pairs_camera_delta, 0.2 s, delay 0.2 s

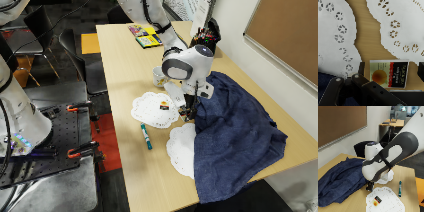R 114 40 836, -12 67 73, -38 -71 59, 83. Camera 654, 8 -67 -73

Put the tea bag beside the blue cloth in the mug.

position x=+6 y=+10 z=+14 rotation rx=+0.5 ry=+1.5 rz=-0.5 grip=+1
